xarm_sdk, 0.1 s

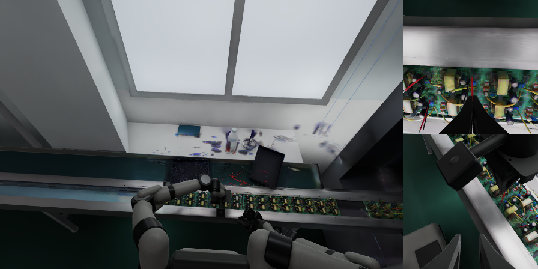R 256 -147 150, 39 73 -57, 88 -47 1, 17. L 375 -64 57, 0 -7 -100, -1 100 -7, 0. Camera -91 16 1161, 65 4 -76, 6 -100 1
right.set_servo_cartesian([255.9, -146.6, 150.1, 179.3, -55.5, 62.4])
right.set_gripper_position(157)
left.set_servo_cartesian([374.9, -63.9, 57.1, -175.7, 0.0, -179.6])
left.set_gripper_position(3)

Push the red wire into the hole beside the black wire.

right.set_servo_cartesian([255.9, -146.4, 150.3, 179.4, -55.6, 62.3])
right.set_gripper_position(166)
left.set_servo_cartesian([378.9, -62.8, 52.2, -176.3, -0.2, -179.3])
left.set_gripper_position(0)
